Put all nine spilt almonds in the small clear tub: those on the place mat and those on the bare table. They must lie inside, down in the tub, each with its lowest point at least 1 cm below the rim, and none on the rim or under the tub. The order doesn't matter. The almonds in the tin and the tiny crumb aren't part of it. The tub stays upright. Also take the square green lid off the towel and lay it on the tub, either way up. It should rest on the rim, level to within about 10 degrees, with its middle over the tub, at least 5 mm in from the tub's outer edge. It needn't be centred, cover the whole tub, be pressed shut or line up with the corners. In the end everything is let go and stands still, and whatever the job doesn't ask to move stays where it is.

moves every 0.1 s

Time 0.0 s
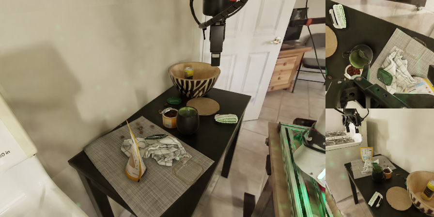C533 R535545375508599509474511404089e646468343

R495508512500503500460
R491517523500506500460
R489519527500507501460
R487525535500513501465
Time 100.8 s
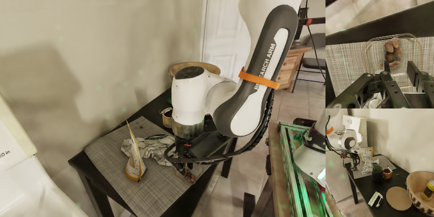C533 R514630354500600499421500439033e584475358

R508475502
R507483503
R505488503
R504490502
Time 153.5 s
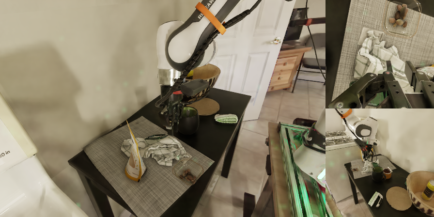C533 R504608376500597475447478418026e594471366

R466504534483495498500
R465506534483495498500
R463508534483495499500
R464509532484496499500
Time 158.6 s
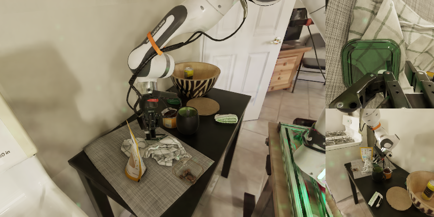C533 R482626390507583444451454426025e567499389

R501501502500499500474
R501501501500499500477
R500501500500499500486
R500500499500499501489
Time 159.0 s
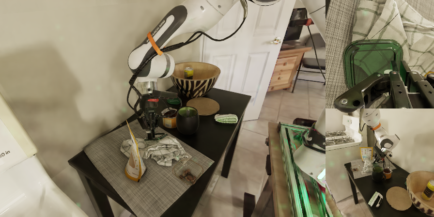C533 R483627390507583444450454426011e567499389

R500500500500499501489
R500494504500499501489
R499488509
R499470508
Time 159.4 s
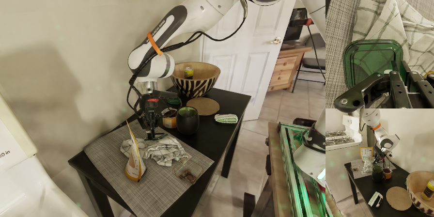C533 R482626390506583444451454426011e567499389

R499453508
R501456505
R504465503
R506479502
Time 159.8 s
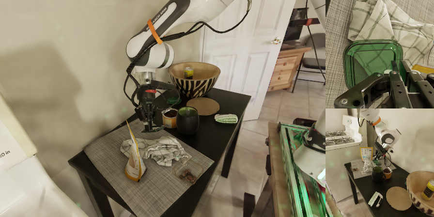C533 R480617392505583445453454425011e569495388

R507490501498501497490
R508495501498501497490
R508495501498501497490
R505495501
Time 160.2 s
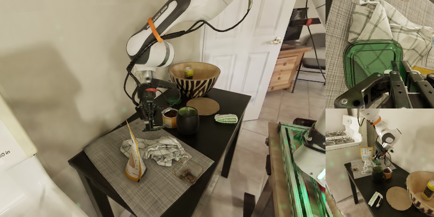C533 R482616392506583444452453426011e570495388

R503496501
R501496501
R500496500
R499496499
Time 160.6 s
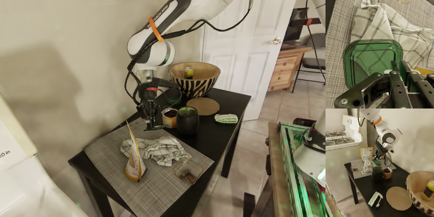C533 R483615392507582444451454426011e570494388

R498497499
hold
hold
hold
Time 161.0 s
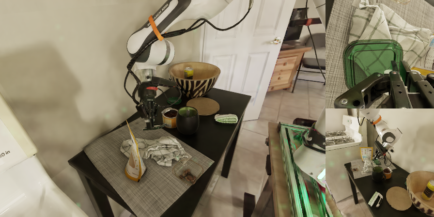C533 R482614392507582444451453426011e571493388

hold
R507486489504502501490
R513470477508503501490
R520466466511505501490
R526467460514506502490
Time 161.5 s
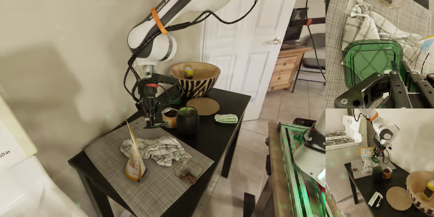C533 R484608386506584447449457426011e575488384

R530475460516506502490
R534485460516506502490
R535493461516506503490
R535497463515506503490
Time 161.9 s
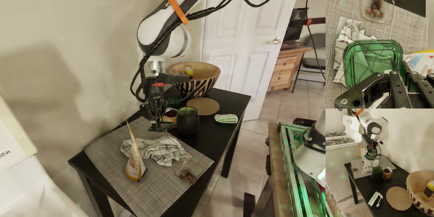C533 R491603373503591458445466423011e585477372

R534500463515506503490
R533502464515507503490
R531502465514507503490
R530505465514506503490
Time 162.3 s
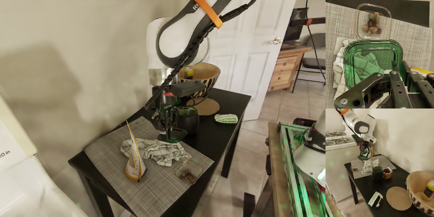C533 R499604361501595470441476423011e593471363

R529507465514506503490
R527508466514506503490
R522518470514506503490
R518526474514507504490
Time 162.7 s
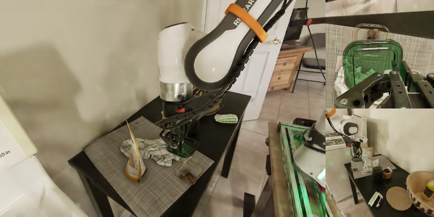C533 R507608351500599483437487423011e598469358

R513531479512506504490
R506534487509505503490
R500535494506504503490
R494534499503503502490
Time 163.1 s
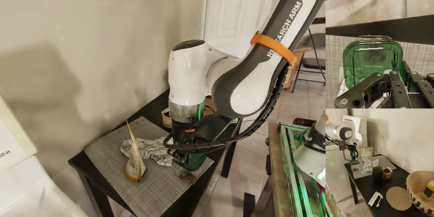C533 R511616347499600494434495425011e595470357

R492531501502502502490
R491527501
R491522500
R490516498
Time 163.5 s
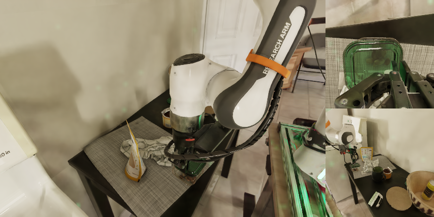C533 R512623348499600496433496426011e590472358

R489511498
R489507498
R489505498
R490504498
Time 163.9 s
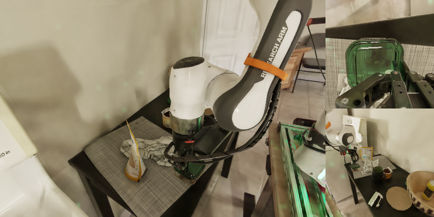C533 R512624348499600495433496426004e588473358

R490507498500501502492
R490510498
R492511498
R500500500500500500500
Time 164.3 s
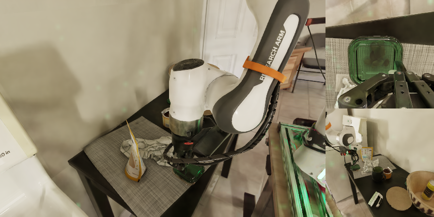C533 R511626347498600496432496426000e587473358

R500500500
hold
hold
R501497500500493500526
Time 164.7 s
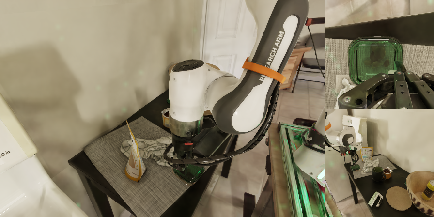C533 R511626347498600496433496426002e587473359

R503496500500485501526
R505494501499479501523
R506493501499476501514
R508492502499475501505
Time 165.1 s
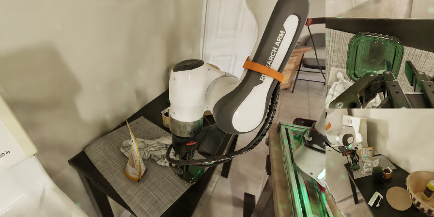C533 R511625347498600495447495415027e587473359

R510491503498474500500
R512491503498474500500
R513490503498474500500
R513490503498474500500
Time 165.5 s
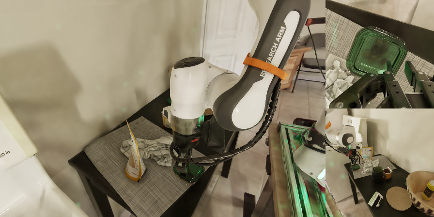C533 R512624347499600494467494406026e588473360

R513490502498474499500
R513490502498474499500
R513490502498475499500
R512490502498475500500
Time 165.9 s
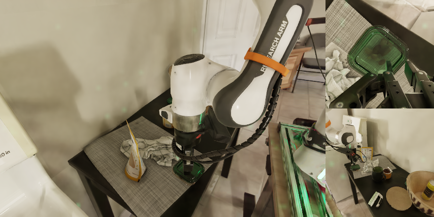C533 R514623347501600493495493400026e590472360

R513490502498474500500
R513490502498474500500
R513490502498474499500
R512490503498475499500
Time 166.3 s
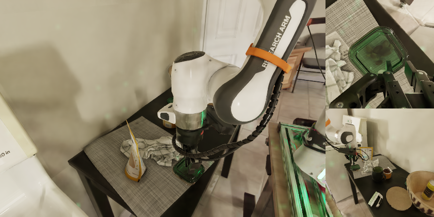C533 R516621347504600492520492402026e592471360

R511490502498475500500
R511490502498474500500
R511490502498474500500
R512490502498474499500
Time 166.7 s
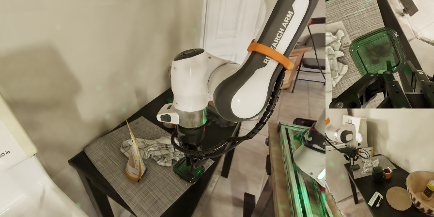C533 R518620348506600493544491411026e594470359

R512490502498475499500
R511490502498475499500
R510490502498474499500
R508491501498481500500
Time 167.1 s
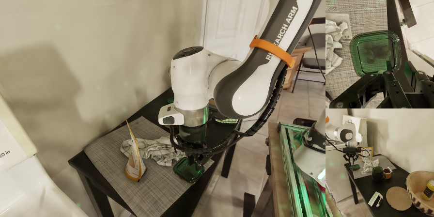C533 R520619348509599494564489424026e595470359

R506493501498489500500
R505494501499494500500
R505495501499497500500
R504495501
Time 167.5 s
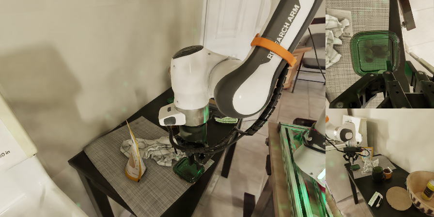C533 R521618348509599494569489428026e596469358

R504495501
R504495501
R503496501
R502498501
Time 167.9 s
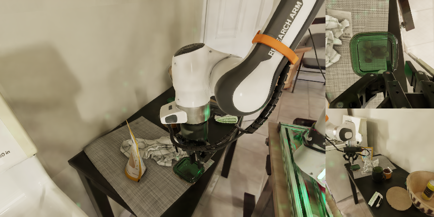C533 R522617348509599493570489429026e598469358

hold
hold
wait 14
R500510499501499502500
R500517499502498504500
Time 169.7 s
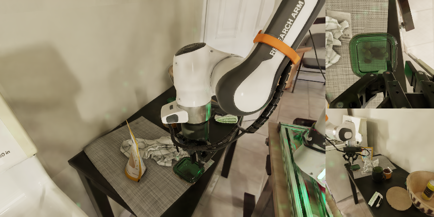C533 R522618348509599493570489429026e598469358

R501522499503497506500
R503523499504497506500
R503520499504498506500
R502515499503498505500
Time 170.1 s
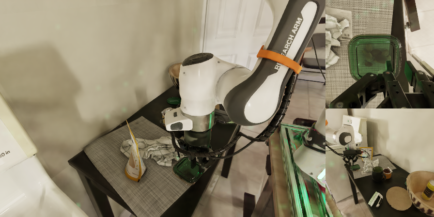C533 R522623348505600495573493431026e594470359

R501509498503499504500
R500505498502500503500
R500502498502500502500
R500501498
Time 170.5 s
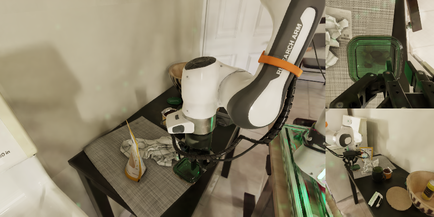C533 R523625348504600496573494432026e593471360

hold
hold
R501504499
R501507499
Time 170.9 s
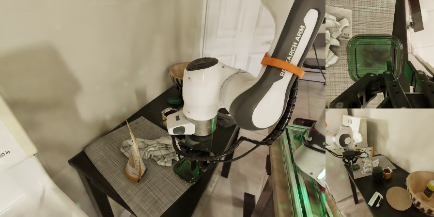C533 R523625348503600497573496432026e593471360

R501506500
R500508500
R500509500
R499507500
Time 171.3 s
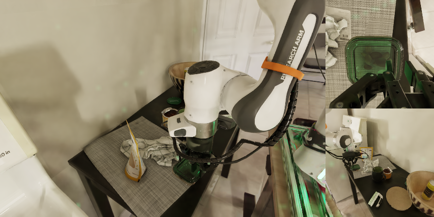C533 R523627348502600498573497432026e591471360

R499505500
R499503500
R498501500
R498500500
